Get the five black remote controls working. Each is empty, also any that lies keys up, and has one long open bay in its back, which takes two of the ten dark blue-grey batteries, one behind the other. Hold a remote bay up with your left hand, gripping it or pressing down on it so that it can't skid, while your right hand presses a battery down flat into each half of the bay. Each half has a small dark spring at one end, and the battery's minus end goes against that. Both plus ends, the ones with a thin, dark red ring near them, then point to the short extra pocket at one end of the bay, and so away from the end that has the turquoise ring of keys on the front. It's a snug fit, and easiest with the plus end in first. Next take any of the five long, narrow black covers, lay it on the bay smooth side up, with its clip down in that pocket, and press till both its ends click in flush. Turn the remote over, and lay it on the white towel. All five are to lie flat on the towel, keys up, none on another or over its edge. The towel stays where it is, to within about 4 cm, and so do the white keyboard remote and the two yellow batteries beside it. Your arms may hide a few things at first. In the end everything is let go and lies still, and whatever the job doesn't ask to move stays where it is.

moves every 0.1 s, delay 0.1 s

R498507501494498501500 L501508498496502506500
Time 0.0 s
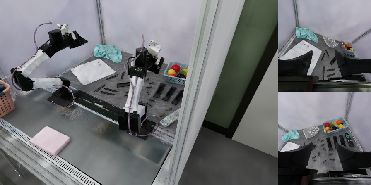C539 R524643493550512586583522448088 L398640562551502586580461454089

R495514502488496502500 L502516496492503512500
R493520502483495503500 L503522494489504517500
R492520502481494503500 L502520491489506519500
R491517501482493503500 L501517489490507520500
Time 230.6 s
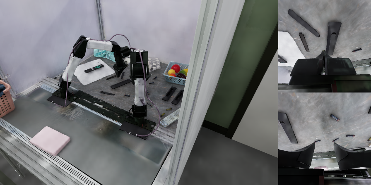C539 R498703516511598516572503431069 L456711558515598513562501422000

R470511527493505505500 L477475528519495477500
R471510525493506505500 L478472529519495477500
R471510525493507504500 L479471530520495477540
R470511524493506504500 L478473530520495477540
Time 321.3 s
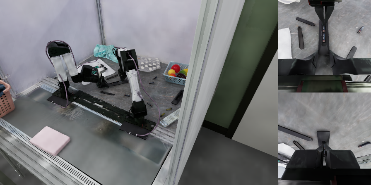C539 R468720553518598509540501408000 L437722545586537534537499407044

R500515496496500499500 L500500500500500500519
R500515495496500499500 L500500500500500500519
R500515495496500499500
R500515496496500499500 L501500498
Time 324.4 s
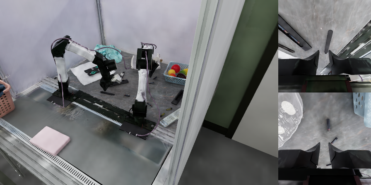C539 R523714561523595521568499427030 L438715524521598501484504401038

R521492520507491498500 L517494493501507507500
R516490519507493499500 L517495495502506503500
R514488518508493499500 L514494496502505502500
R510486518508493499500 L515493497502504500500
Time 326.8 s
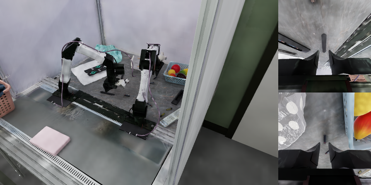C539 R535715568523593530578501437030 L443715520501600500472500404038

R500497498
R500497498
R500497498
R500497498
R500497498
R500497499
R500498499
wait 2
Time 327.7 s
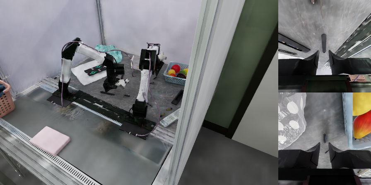C539 R535714567523592530578501437030 L443715520501600500472500404038

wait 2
R501508500 L500508500
R502515500 L500514499
R502519500 L500519499
R502521500 L497520499
R501521500 L495520499
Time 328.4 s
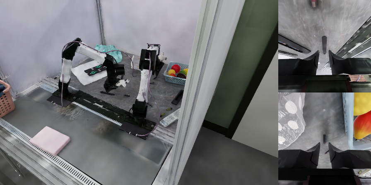C539 R535716567523593530578501437030 L444717520502600500471501404038

R501519502 L495518499
R501520501 L495517500
R501518501 L495515500
R501519501 L494516500
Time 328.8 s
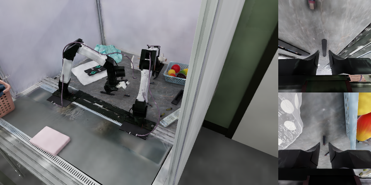C539 R535718567523592531578502437030 L445720519502600500471501404038

R501520501 L494516500
R501520500 L493515500
R500519499 L493512500
R500518499 L493509500
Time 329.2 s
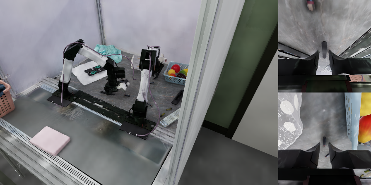C539 R535720568523592532578502437030 L445723519502600500471501404038

R500516499 L493508500
R500516499 L493508500
R500516499 L492508500
R500515498 L493506500
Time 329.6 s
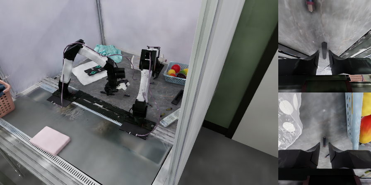C539 R535720568523592532578502437030 L445724519502600500471501404038

R500513498 L495504500
R500512498 L496504500
R500510498 L496504500
R500509498 L496503500
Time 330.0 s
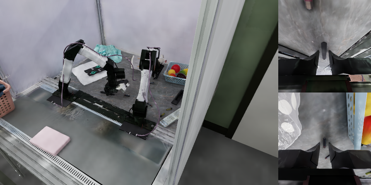C539 R535722568523592532578502437030 L444724519502600500471501404038

R500507498 L496503500
R500503498 L496503500
R500503498 L496503500
R500503498 L496503500
R500503498 L496503500
R500503498 L496503500
R500503498 L496504500
R500503499 L496503500
R500502499 L496503500
R500502499 L496503500
R500502499 L496503500
R500502499 L496503500
R500502499499500500469 L496503500500499501462
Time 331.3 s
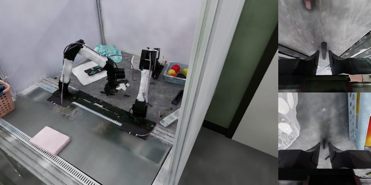C539 R535723568523592531578502437030 L444724519502600500471501404038

R500502499499500500469 L496503500500499501462
R498502500500500501480 L497503501500500501476
R495502501500500502491 L498503503501500500484
R496502501500500501491 L499503503501500500484
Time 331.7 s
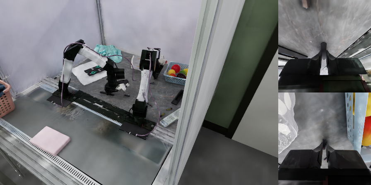C539 R537723567524592531578500437009 L443724518501600499472499404016

R496502501500500501491 L498503503501500500484
R496486502504500500491 L504488504501500494490
R495469502508500499491 L509473505501500488490
R488465490507504500491 L511467514501495488490
R481462478506508500491 L514461522501491489490
R476458470505511500491 L518460527501488490490
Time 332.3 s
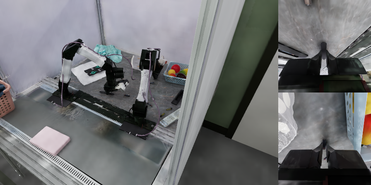C539 R536723565524592530577501436009 L443722519504600500473501404016

R473455469506513499491 L519461533500485492490
R473453471508514498491 L519461534500484492490
R476452471509515497491 L516463534500483494490
R478455470508516496491 L513469534500483496490
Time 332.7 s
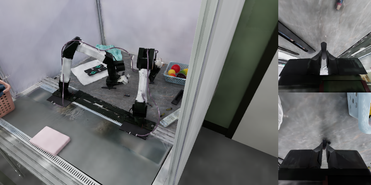C539 R528721554524594525572500430009 L446717527509600501485502401016

R479458468508517496491 L511473534499483497490
R479463467507517496491 L510479534499483498490
R478468464506517497491 L509484534499482499490
R478471464506517497491 L510486535499482498490
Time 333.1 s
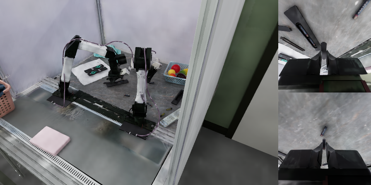C539 R518716542528594521561500421009 L449711538511599503504502400016

R478474464506517497491 L511487534499483498490
R479477463506517497491 L511489536500483497490
R479480463506517497491 L511492537500482497490
R480482463506517496491 L511494536500482497490
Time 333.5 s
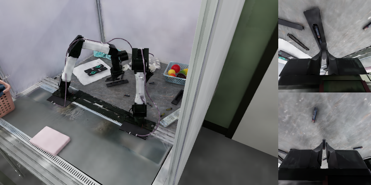C539 R510715530530594516551499414009 L451711548510599504521501402016

R480485463505517496491 L512495537500482497490
R480487463505517497491 L513495537500482497490
R482489465505517497491 L512495536500483497490
R489487475506514497491 L509492527500488497490
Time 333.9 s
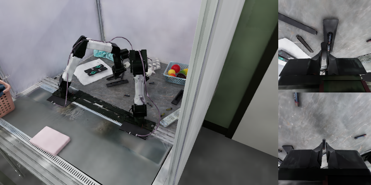C539 R502716519532594512540498408009 L453714558509599504538501407016

R495494484506511496491 L506489517500492497490
R500499492506508496491 L505486508501496497490
R502504494506506496491 L505484506501498497490
R502500499507504497491 L506485506501499497490
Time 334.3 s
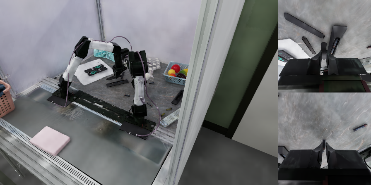C539 R498718512534594507531495405009 L453716562508600504545500411016

R502499504508502497491 L506485506501499497490
R502498507508502497491 L507485506501499496490
R502498507507501497491 L505488505501499497490
R502499506506501497491 L502493502
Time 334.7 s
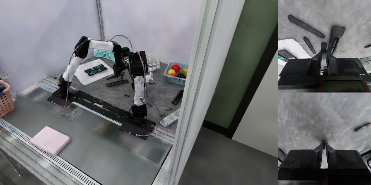C539 R498722511534594507530496405009 L454714563510599505545500411016

R503497505505501496491 L500496501
R503498503505501496491 L500497501
R503498503505501496491 L500497501
R503500503505501497491 L501497501
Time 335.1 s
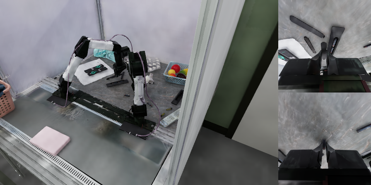C539 R498723511534594508529498404009 L455713563510599505546500411016

R503500503505501497491 L501498501
R503500503505501497491 L501498501
R503500503505501497491 L501498501
R503500503504501497491
R503500503504501497491
R503500503504501497491
R503500503504501497491
R503500503504501497491
R503500503504501497491
R503500503504501497491
R503500503504501497491
R503500503504501497491
R503500503504501497491
R503500503504501497515
R503500503504501497515
R503500503504501497514
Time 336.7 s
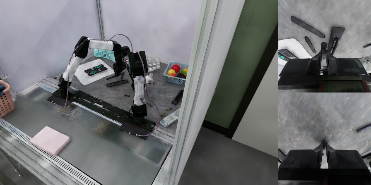C539 R498723511534594508530497405015 L455712563511599506546500411016

R502500507506501498500
R501500508507501498500
R501500508507501498500
R501500508507501498500
R501492511510501498500 L503502490500503501490
R501484513513501499500 L507505480499506501490
R500477516516501499500 L510508472499508502490
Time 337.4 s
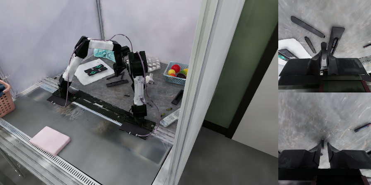C539 R498723510535594507530496405022 L455712563511599506546500411016

R500469518519501500500 L512511465499510503490
R501462518520501500500 L509512470498508504490
R502458515520501500500 L504514480498505504490
R506460511512499502540 L499516490498502505490
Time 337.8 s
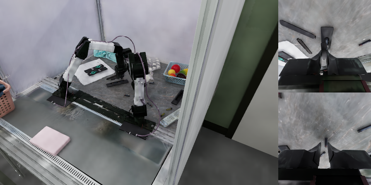C539 R498719514533593518530508405022 L459712555511599505538500408016

R510465507504497504540 L497518493498501505490
R513469503497494506535 L496519494498500506490
R513469503494492507509 L495520495498500506490
R509473500493491507506 L495520496498500506490
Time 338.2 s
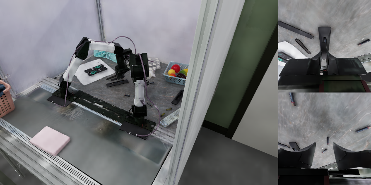C539 R501712516529594521530512405066 L459713554511599505537500407016

R504480497494492505500 L495519496498500506490
R502482495495493504500 L495518496498500505490
R503481496496493504500 L495518496498500505490
R506479499496494504500 L495518496498501505490
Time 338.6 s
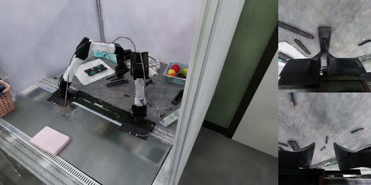C539 R503710515522597513535505406069 L459714554510599504538500407016

R508478500496494504500 L495519496498501506490
R507478499496494504500 L495519496498501506490
R504480498498495503500 L495519496498500506490
R502482497500496501500 L496517496498500505490
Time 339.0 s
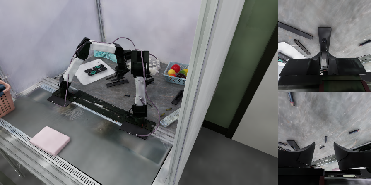C539 R505708516518598509538502407069 L459714554509599504538500407016

R501484498502497500500 L496515496498501505490
R501484500503498500500 L496513496499501504490
R501484502503499499500 L497509497499501503490
R502484502504499499500 L499503498
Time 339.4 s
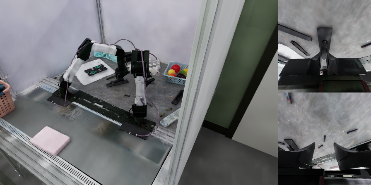C539 R505707515515599506540500408069 L458718554506600502538500407016

R502485502504500499500 L499500498
R502488502504500499500 L499500498
R501490501503500499500 L499500498
R501493502
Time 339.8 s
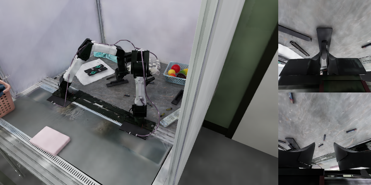C539 R505705515515599508541501409069 L458718554505600502538500407016

R501498501
hold
R501502500
R501502500
R501502500
R501502500
R501502499
R501502499
R500502499
R500502499
R500502498 L499501500500500500514
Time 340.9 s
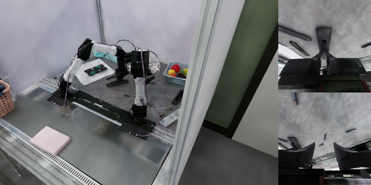C539 R505703515516598510541502409069 L458718553505600502537500407016

R500501499 L499501500500500500512
R500502499 L499500500500500500511
R500502499
hold
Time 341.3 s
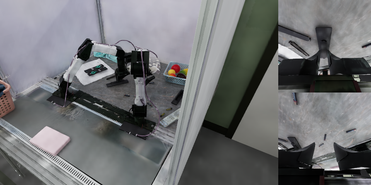C539 R505703515516598510541502409069 L458719553505600502537500407028

hold
L503486502502500496500
L505473503503500493500
L506473503503500493500
L506474503503500493500
L505478502502500494500
L504484502502500495500
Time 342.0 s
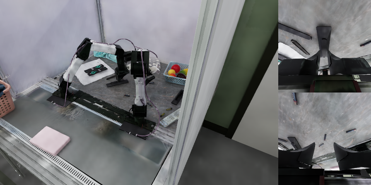C539 R505703515516598510541502409069 L458716553507600503537500407028

L503486502502500496472
L503486502502500496472
L503487502502500496483
L503491501501500497500
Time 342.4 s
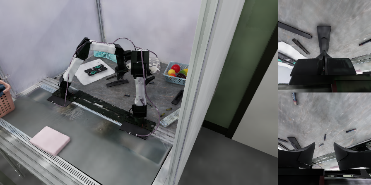C539 R505703515516598509541502409069 L459714553509600504537500407000

L502496501
hold
L505506502
L510509503499500502500
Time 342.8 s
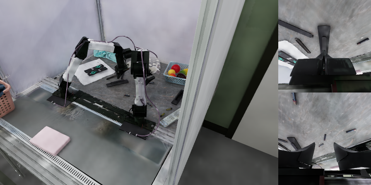C539 R505703515516598509541502409069 L459711554511599505537500407000

L513511505
L515514505499500503500
L511519503498500505500
L505519501498500506500
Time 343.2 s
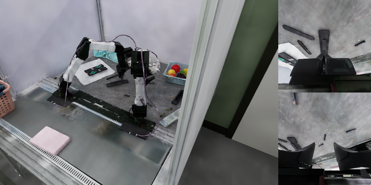C539 R505704515516598509541502409069 L463711555513599505537500407000

L504517500498500505500
L505515501498500505500
L508515501498500504500
L509516501498500504500
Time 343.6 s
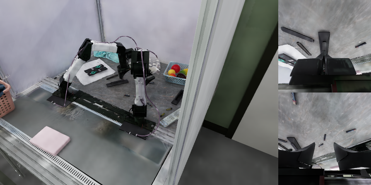C539 R505704515516598509541502409069 L464712556511599505537500407000

L504517499498500505500
L502515498498500505500
L501513498498500504500
L501512498498500503500
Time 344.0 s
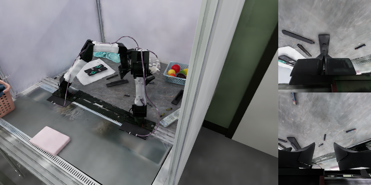C539 R505704515516598509541502409069 L466713556510599504537500407000

L501513498499500503500
L501513499499500503500
L501512499499500503500
L501509499
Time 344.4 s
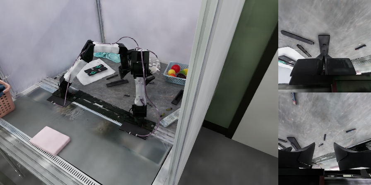C539 R505704515516598509541502409069 L466715556509600504537500407000

L500503499
hold
L501497500
L501497500
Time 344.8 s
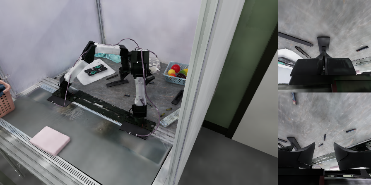C539 R505704515516598509541502409069 L466717556507600503537500407000

L501497500
L501497500
L501497500
L501497500
L501497500
L500498500
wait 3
L499504500499500501500
L498509499499500502500
L497513499498500503500
L496518499498500505500
L495522498498500506500
L494527498497500507500
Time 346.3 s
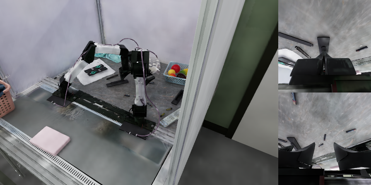C539 R505704515516598509541502409069 L466717556507600503537500407000

L493530498497500507500
L492532497497500508500
L491535497496500509500
L490538496496500509500
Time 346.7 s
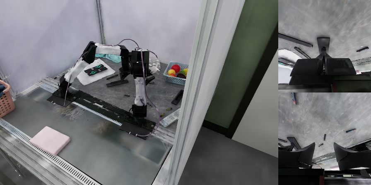C539 R505704515516598509541502409069 L466718556505600502537500407000

L489540496496500510500
L488543496496500510500
L487546495496500511500
L487548495495500511500
L487548495495500511500
L487548495495500511500
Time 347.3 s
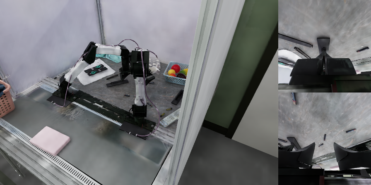C539 R505704515516598509541502409069 L466719556505600502537500407000

L487548495496500511500
L487547495496500511500
L487547495496500511500
L487547495495500511500
L487547495495500510500
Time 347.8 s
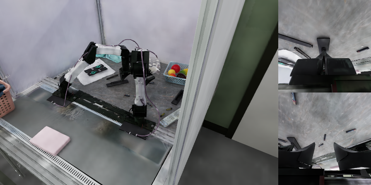C539 R505704515516598509541502409069 L466719556504600502537500407000

L487547495495500510500
L487547495496500510500
L487547495496500510500
L487547495496500510500
L487547495496500510500
L487547495496500510500
L487547495496500510500
L500500500500500500500
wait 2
